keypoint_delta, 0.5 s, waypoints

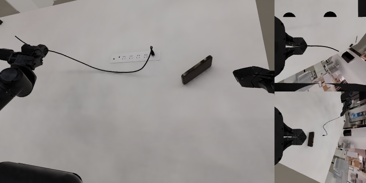R 160 499 262, -51 62 60, 77 0 64, 0. L -690 541 598, -27 63 73, 41 -61 68, 4. Camera 714, -27 86 44, 95 30 0

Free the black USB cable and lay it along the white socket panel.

R500500500500500500500500500 L397551509473490496478485502
